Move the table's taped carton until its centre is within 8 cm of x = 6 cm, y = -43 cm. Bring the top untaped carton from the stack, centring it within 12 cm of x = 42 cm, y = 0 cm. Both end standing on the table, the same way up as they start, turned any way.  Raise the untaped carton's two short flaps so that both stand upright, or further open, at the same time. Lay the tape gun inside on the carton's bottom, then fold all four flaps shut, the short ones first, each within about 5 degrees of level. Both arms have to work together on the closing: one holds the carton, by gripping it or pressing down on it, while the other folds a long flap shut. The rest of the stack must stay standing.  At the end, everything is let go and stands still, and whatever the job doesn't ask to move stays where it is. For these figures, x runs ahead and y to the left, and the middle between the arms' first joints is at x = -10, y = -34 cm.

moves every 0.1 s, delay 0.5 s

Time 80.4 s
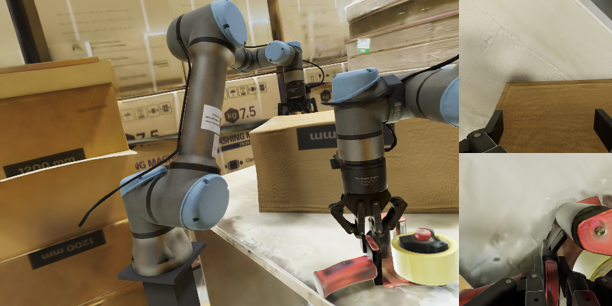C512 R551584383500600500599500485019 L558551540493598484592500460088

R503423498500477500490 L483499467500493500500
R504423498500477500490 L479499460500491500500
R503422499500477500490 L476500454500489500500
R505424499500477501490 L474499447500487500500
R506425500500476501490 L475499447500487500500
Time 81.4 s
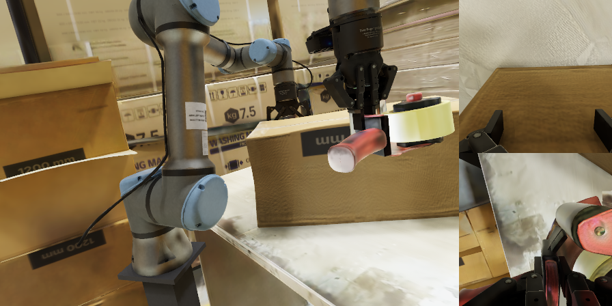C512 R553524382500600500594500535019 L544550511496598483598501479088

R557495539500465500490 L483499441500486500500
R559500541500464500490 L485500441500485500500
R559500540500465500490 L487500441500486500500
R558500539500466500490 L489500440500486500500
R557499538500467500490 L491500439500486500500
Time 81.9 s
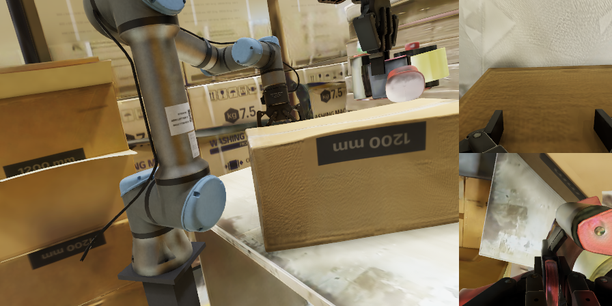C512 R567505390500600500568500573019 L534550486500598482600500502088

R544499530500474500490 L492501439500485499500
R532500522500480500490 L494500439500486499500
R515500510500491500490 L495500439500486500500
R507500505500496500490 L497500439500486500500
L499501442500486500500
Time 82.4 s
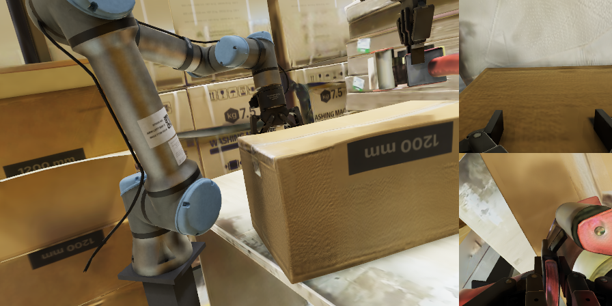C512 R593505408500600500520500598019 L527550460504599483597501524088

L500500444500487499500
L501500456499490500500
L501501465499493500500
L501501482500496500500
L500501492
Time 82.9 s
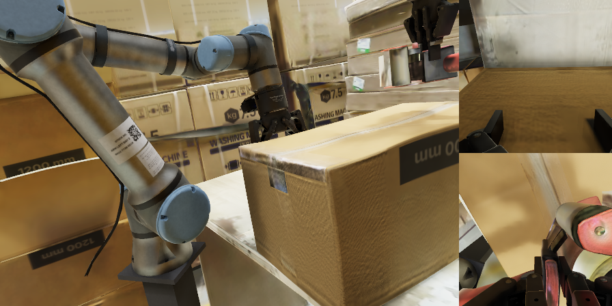C512 R604505415500600500498500600019 L525550432507599485589500545088

hold
hold
hold
L494493508
L488485517
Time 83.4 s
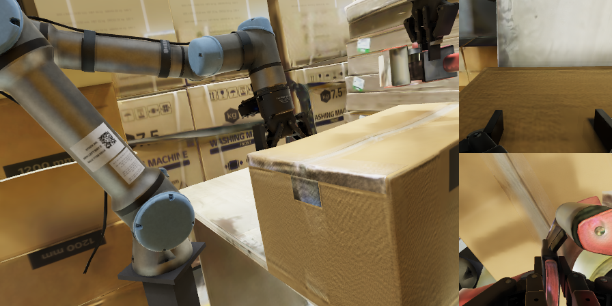C512 R604505416500600500498500600019 L526550416510599486583500556088

L483469535500502500500
L482460546501504500500
L489454558503508501500
L495456562504511501500
L500456565505513502500
L499456565505513502500
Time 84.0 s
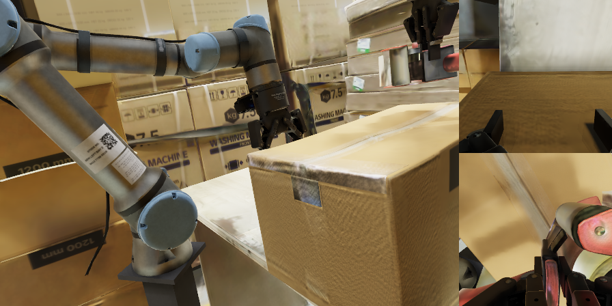C512 R604505416500600500498500600019 L523546420509599486583500556088

L498455564505514502500
L496455564505514502500
L490455562505515502500
L485454561505516502500
L476454558504517502500
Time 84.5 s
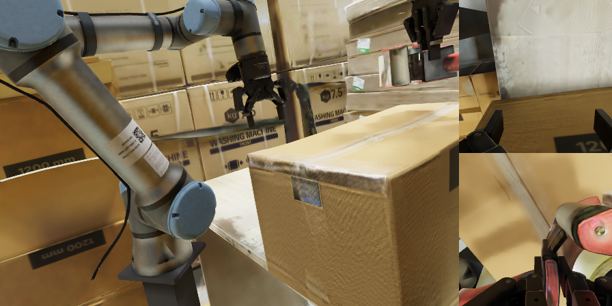C512 R604505416500600500498500600019 L519527446506599490590499543088

L471454556504518502500
L462455551504519503500
L458455548504520503500
L451457542503521503500
L447458539503521503500
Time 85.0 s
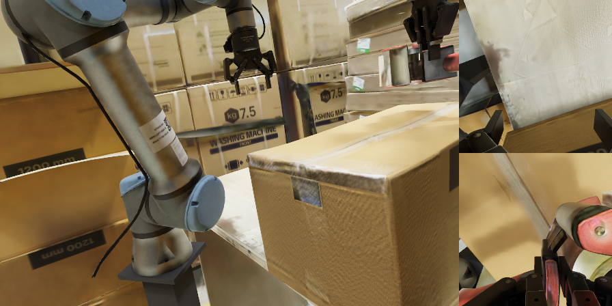C512 R604505416500600500498500600019 L515506474501600497598500521088

L442461534502521503500
L440462531502521503500
L437463529502521503500
L437462529503521503500
L435464526503520503500
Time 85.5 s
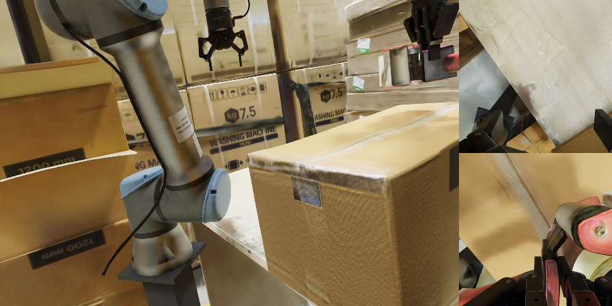C512 R604505416500600500498500600019 L497486496497600503599504490088

L435465524502520503500
L432469520502519503500
L431470518502518503500
L428474513502517503500
L427476510502516503500
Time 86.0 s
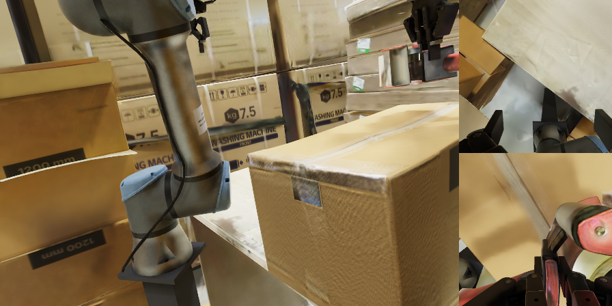C512 R604505416500600500498500600019 L469469510494599508590509458088

L425480505502515503500
L425483502502513503500
L424486496502512503500
L424489493502511502500
L424493488501509502500
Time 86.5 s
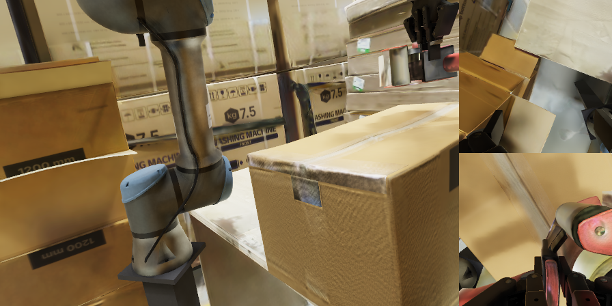C512 R604505416500600500498500600019 L437455518492599513574515434088

L424496487501508502500
L424498484501507502500
L424498482502507502500
L425499481502506502500
L425500481502506502500
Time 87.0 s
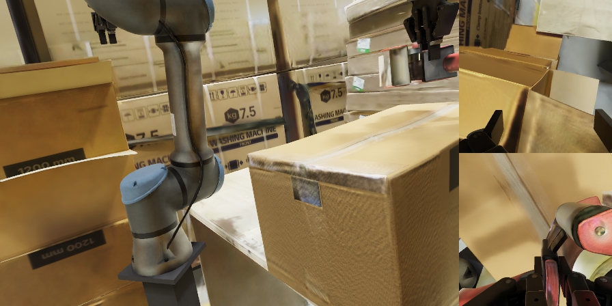C512 R604505416500600500498500600019 L403449517491598518559520422088

L427499483501505502500
L429499483501505502500
L446499487501504502500
L461500490501504501500
L482500496
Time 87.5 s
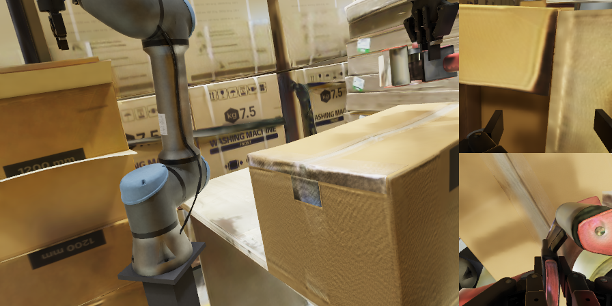C512 R604505416500600500498500600019 L369448510490597521549523416088

L492500498
hold
hold
L498508496497500499474
L496518492494500497474
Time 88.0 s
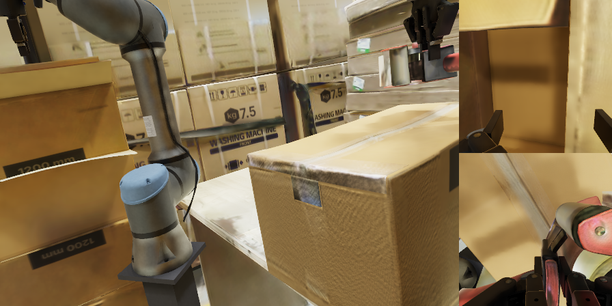C512 R604505416500600500498500600019 L343448503489597523543526413088

L493537484487499494474
L491550480483499491489
L492552482484500492500
L494547487489500495500
L497542494495500498500
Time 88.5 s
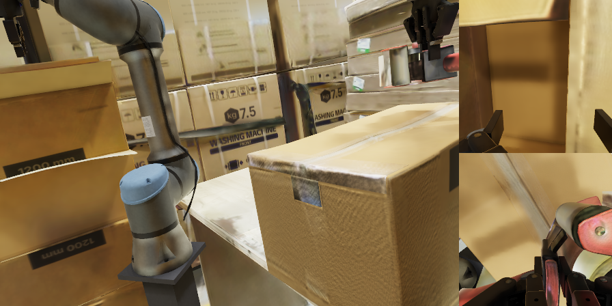C512 R604505416500600500498500600019 L342450502490597521542524413080

L499540497
L500537500
L500536500
L500528500
L501521500
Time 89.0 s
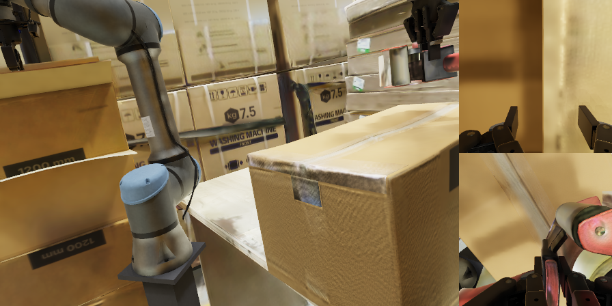C512 R604505416500600500498500600019 L339470495499600501544501410062

L501510500
L501505500
hold
hold
L500499500500500500460
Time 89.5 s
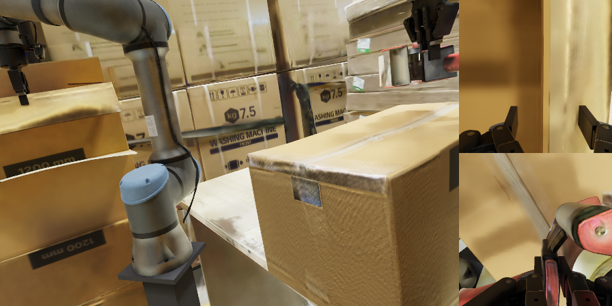C512 R604505416500600500498500600019 L339485495500600500545500410062

L500499500500500500460
L500499500500500500460
L500500500500500500460
L500500500500500500468
L500500500500500500480
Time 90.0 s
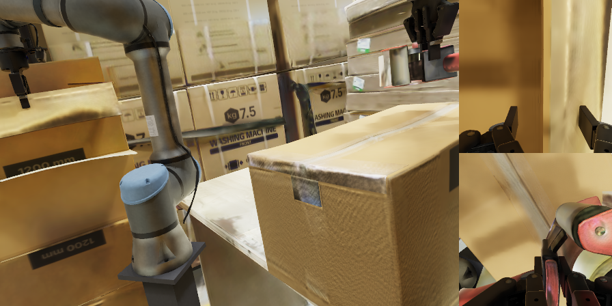C512 R604505416500600500498500600019 L339487495500600500545500410062

L500500500500500500486
L500500500500500500486
L500488500500500500486
L500477500
L503466502
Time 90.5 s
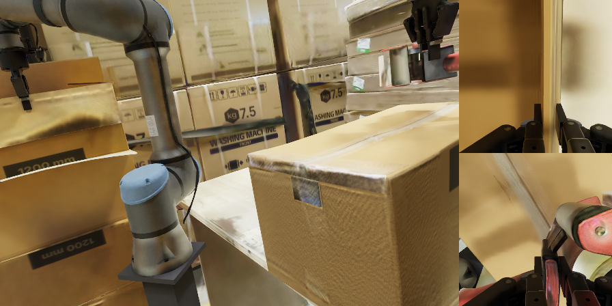C512 R604505416500600500498500600019 L339487495500600500545500410015

L506466504
L521474509
L533483514
L553494521
L563497526
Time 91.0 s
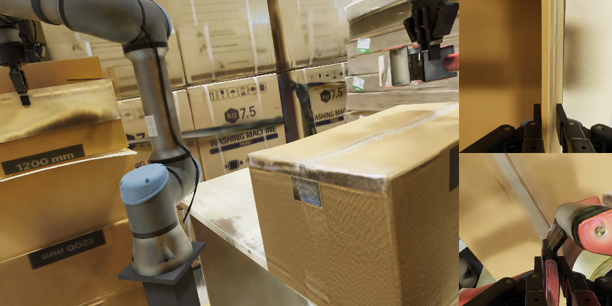C512 R604505416500600500498500600019 L339482495500600500544500410016

L571500528
L571499529
L571499528
L571500528
L571500528
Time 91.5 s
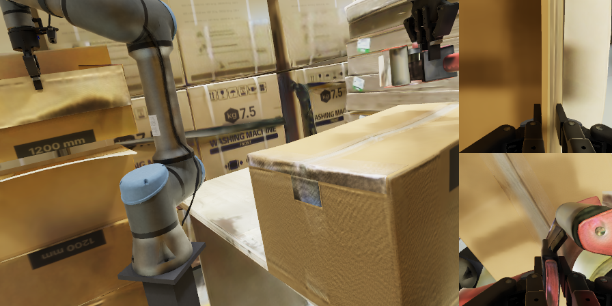C512 R604505416500600500498500600019 L353474501500600500544500410016

L571500528
L571500526
L572500524
L574500521
L574500519
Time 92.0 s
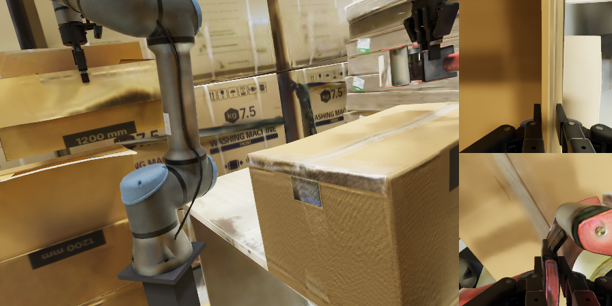C512 R604505416500600500498500600019 L385473514500600500544500410016

L574501516
L574501514500499500490
L575501510500498500490
L575500507
L576501502501498500490
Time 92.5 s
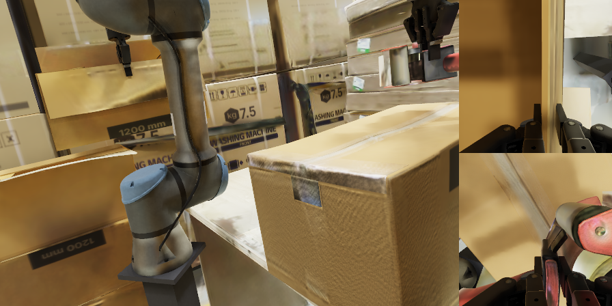C512 R604505416500600500498500600019 L418474525500600500544500410016

L576501499501497500490
L575502494500497500490
L575502492500497500490
L574502488500497500490
L575502486501497500490
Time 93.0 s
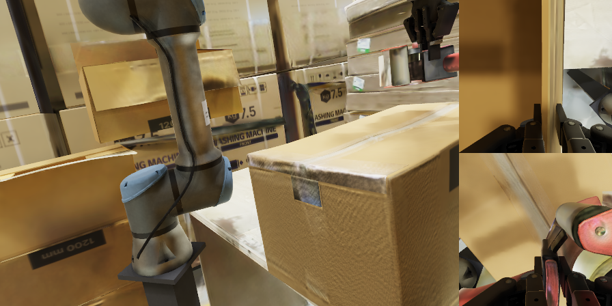C512 R604505416500600500498500600019 L452474530500600499546499411016

L574503484500497500490
L574504484501497500490
L572510482500497500490
L571516479501497500490
L566526475
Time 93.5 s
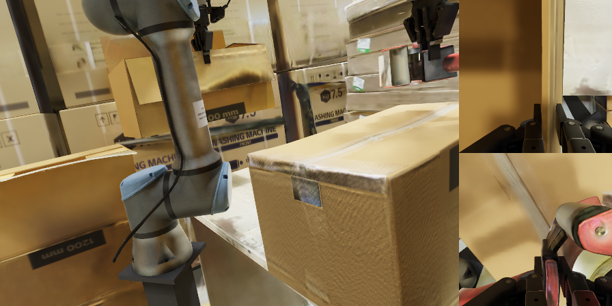C512 R604505416500600500498500600019 L486476527500600499550499413016

L562533473500498501490
L553543470
L548548469
L540555467
L536556466
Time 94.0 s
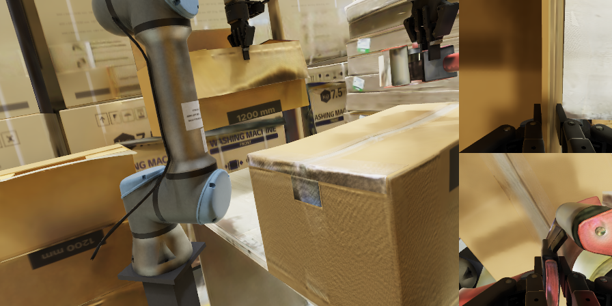C512 R604505416500600500498500600019 L520480518500600500554500416016

L532559466
L531559466
L527558471
L522559475
L513556486
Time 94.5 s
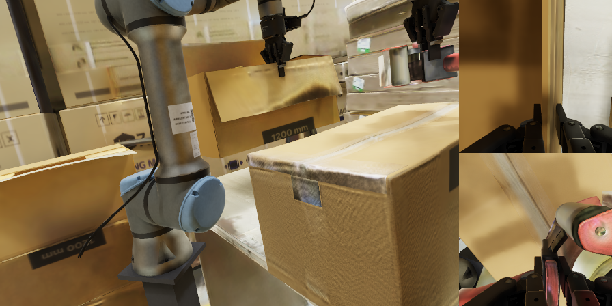C512 R604505416500600500498500600019 L543501504500600499555500416016

L506555492
L501543499
L500532499
L500519501
L500515500
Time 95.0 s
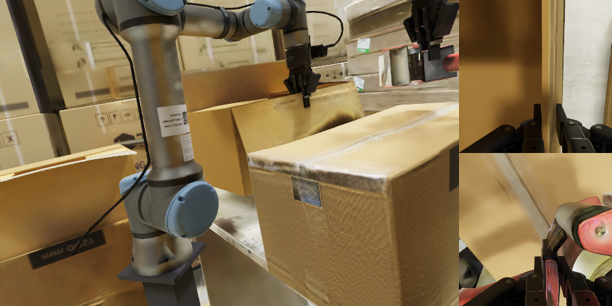C512 R604505416500600500498500600019 L555527491500600500555500416016

L500508500500499500525
L500504500500499500525
L499501500500499500525
L499501500500500500517
L499501500500500500505
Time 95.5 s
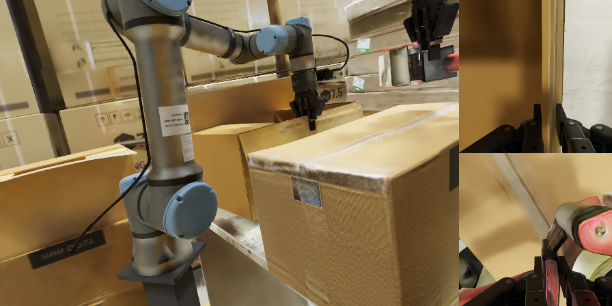C512 R604505416500600500498500600019 L556543489500600500555500416016

hold
hold
L499487500
L500475500
L500457502
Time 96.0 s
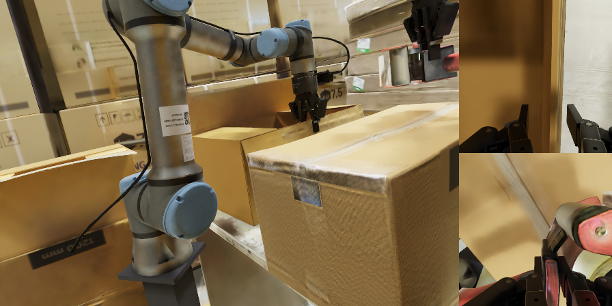C512 R604505416500600500498500600019 L556545489500600500555500417040

L501450503501500499500
L501459512503500496460
L501473520505500492460
L501494540509500485461
L501503553513500480475
L502519557515500478490
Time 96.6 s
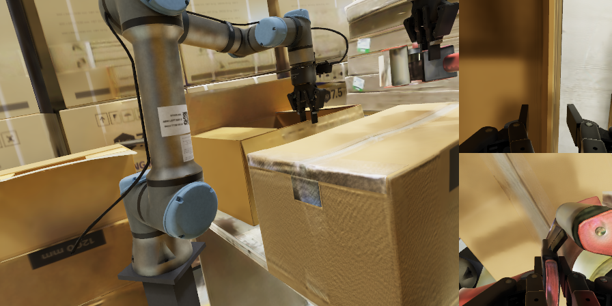C512 R604505416500600500498500600019 L556535490500600500555500417040

L504526551514500479500
L506541540513501481500
L508550534512501482500
L512546525509501486500
L515534522506500490500
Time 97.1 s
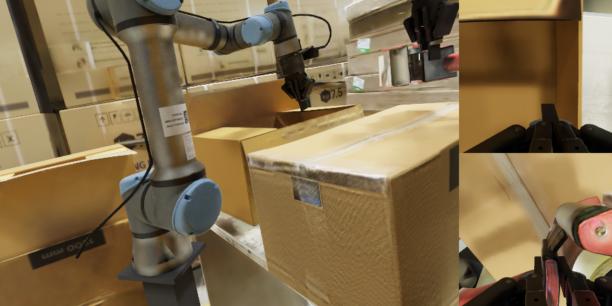C512 R604505416500600500498500600019 L557528505519597513556500417001

L525516522503500495500
L533509524
L530494519
L520489512
L509469505
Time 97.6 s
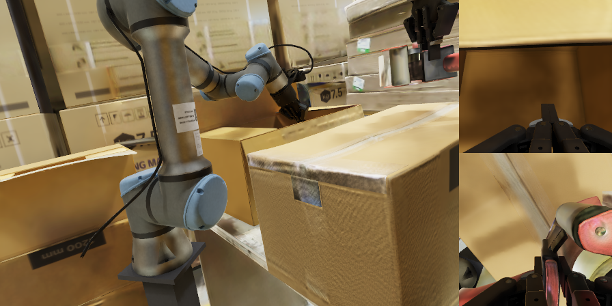C512 R604505416500600500498500600019 L560545522545584530555500416001

L506454503
L509440506
L515438509
L529442518
L538447523
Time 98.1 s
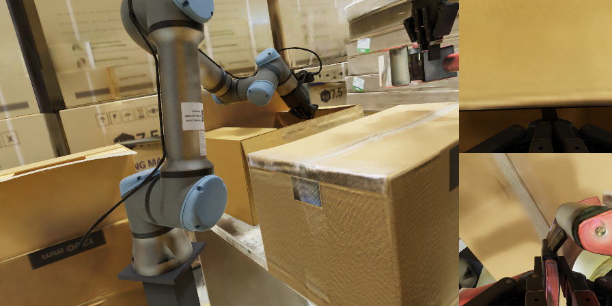C512 R604505416500600500498500600019 L571546530548582531555500416001

L550464532
L555476535
L554489535
L549493531
L521499514498500503500
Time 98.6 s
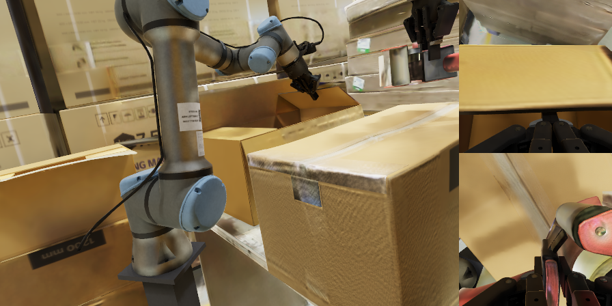C512 R604505416500600500498500600019 L578520535548582531555500416001

L497500500496500507500
L462503481491500514500
L444501473488500518500
L431502466486500522500
L430503466486500522500
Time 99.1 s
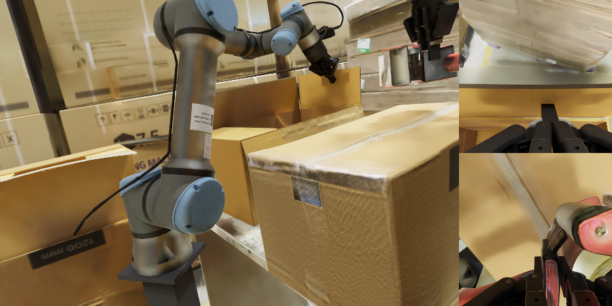C512 R604505416500600500498500600019 L600511549548582531555500416001

L430507467486500523500
L430510467485500522500
L433520469486500522500
L434527470486500522500
L438538473486500522500
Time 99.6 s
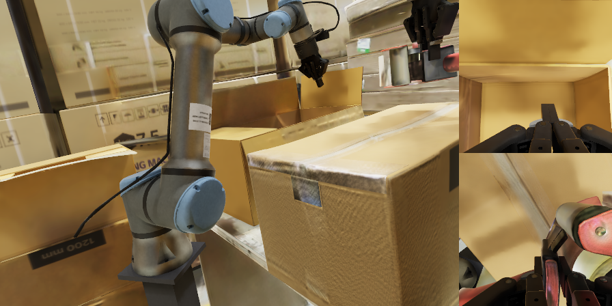C512 R604505416500600500498500600019 L581513539525595516555500416001

L440543474486500521500
L444547476487500520500
L443549475487500520500
L446545477487500519500
L447544477487500519500
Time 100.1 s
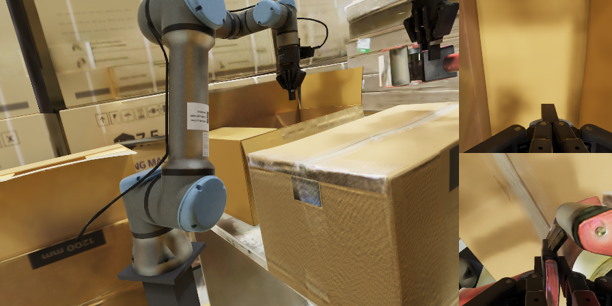C512 R604505416500600500498500600019 L550522525490599494555500417001

L452530477491500513500
L455519475495500508500
R498500509501494500490 L462505477
R496500519501489500490 L468500480
R491500538502478500490 L480483488
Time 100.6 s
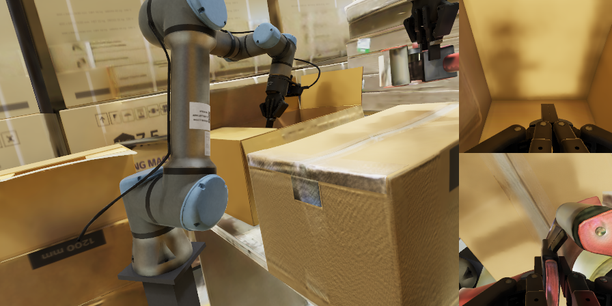C512 R604505416500600500498500600019 L524542513461588474555500417001

R489500549502472500490 L490470494
R487500557503466500490 L495452498
R487500557503466500490 L494445497
R487500557504466500490 L483439490
R487500558504466500490 L474439483
